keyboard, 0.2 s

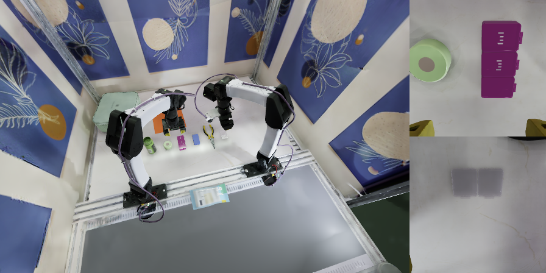R 113 691 571, 14 99 5, -25 -1 97, 79. L -149 705 504, -1 100 -1, 97 1 25, 54. Camera 813, 1 83 56, 100 -1 0

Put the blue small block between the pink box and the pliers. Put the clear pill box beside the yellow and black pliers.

-
